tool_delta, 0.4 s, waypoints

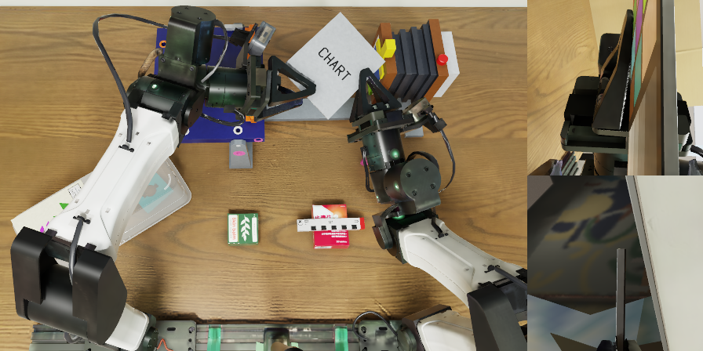R 163 597 367, -23 -25 94, -23 95 20, 3. L 61 585 331, 97 25 4, 25 -95 -16, 46. Camera 890, 1 94 33, 100 -1 0

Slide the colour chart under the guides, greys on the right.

R500500500500500500497 L503502465498501504501
